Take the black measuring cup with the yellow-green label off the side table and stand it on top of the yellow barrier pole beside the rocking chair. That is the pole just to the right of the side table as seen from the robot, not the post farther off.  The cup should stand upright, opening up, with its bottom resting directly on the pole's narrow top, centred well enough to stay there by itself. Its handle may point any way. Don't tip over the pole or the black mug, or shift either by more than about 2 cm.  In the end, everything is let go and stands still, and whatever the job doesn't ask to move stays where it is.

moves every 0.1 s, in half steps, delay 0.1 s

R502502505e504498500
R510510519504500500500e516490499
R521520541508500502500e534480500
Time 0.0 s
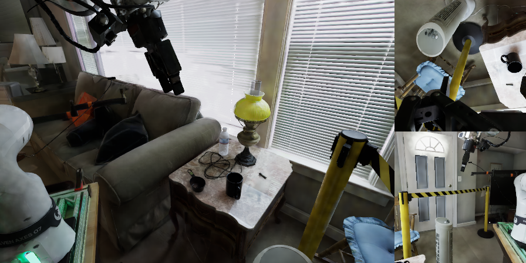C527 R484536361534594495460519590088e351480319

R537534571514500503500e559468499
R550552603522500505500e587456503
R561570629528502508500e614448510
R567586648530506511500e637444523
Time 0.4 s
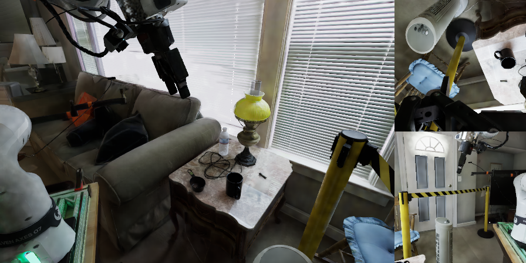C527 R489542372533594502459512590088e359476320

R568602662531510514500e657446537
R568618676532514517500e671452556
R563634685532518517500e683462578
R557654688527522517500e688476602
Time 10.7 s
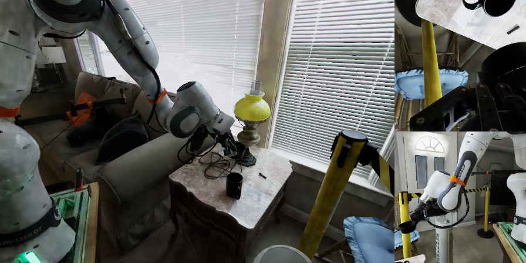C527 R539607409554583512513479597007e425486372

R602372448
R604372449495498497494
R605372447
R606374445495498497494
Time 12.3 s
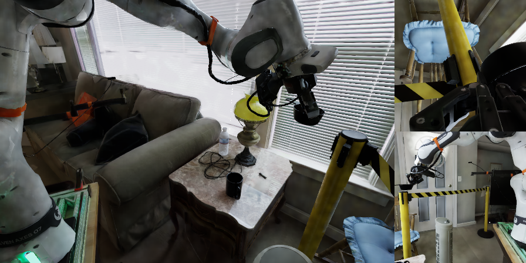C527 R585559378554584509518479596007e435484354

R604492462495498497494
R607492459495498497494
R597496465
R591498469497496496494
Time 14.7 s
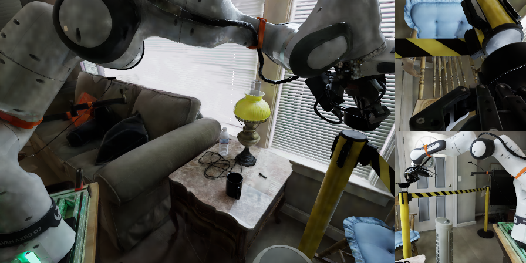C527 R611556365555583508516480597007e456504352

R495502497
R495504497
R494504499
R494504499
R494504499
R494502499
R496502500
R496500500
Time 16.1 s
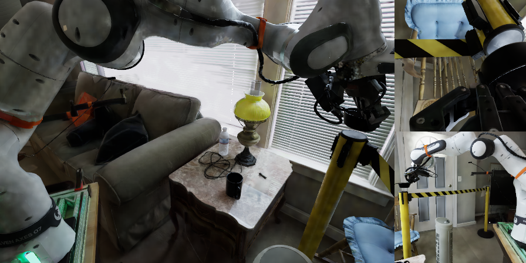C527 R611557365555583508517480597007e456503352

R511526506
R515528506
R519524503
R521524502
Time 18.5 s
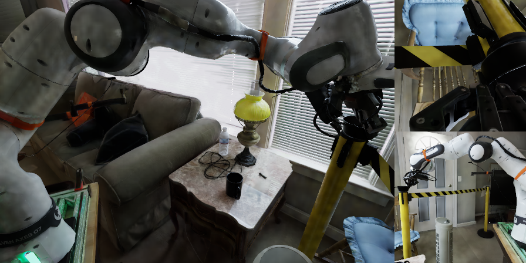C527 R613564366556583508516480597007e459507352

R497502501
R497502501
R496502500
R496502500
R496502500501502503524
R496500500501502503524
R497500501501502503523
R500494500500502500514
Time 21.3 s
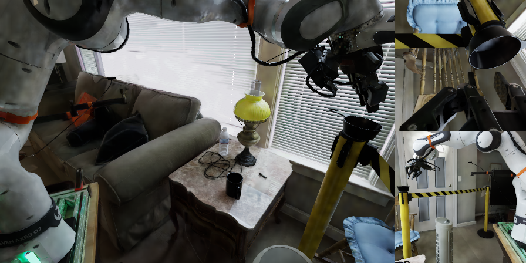C527 R603544365555583508517480597030e449494351

R504508497
R507506499
R506500501
R505498503
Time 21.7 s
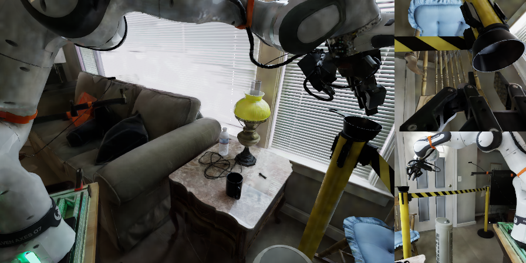C527 R603546364555583508517480596030e448494351

R505498503
R505498503
R506498501
R504498500
R504498500
R504498500
R504498500
R504498500
R504500500
R504502500
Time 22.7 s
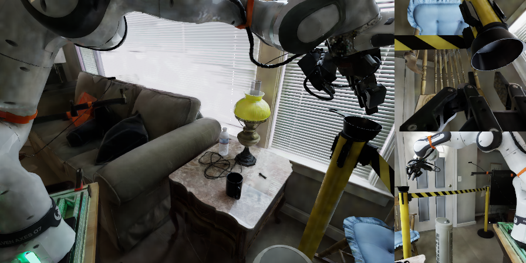C527 R603545365555583508517480597030e448494351

R503504499
R503504499
R503504499
hold
hold
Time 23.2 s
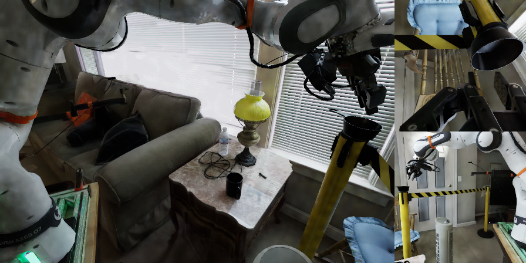C527 R604545365555583508517480597030e449494351

hold
hold
hold
hold
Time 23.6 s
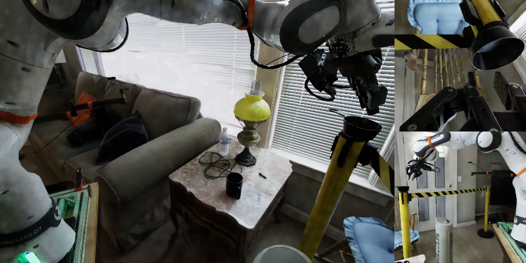C527 R604546365555583507517480597030e449494351

hold
hold
hold
hold
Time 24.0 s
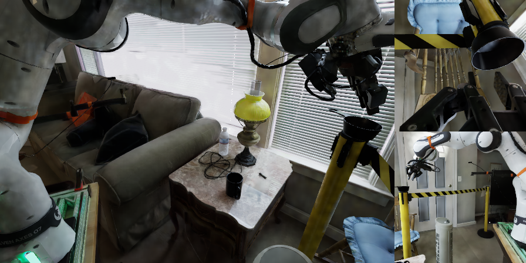C527 R604545365555583507517480597030e449494351

hold
hold
hold
hold
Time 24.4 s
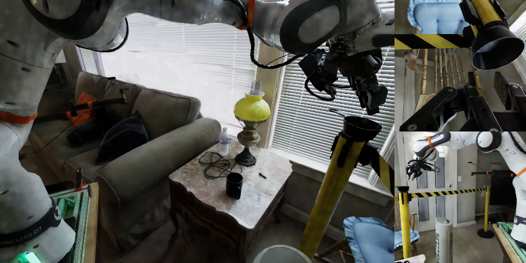C527 R604545365555583507517480597030e449494351

hold
hold
hold
hold
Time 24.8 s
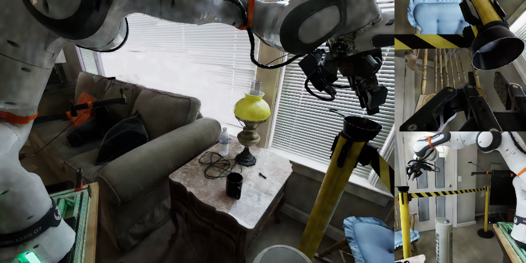C527 R604546365555583507517480597030e449494351

done
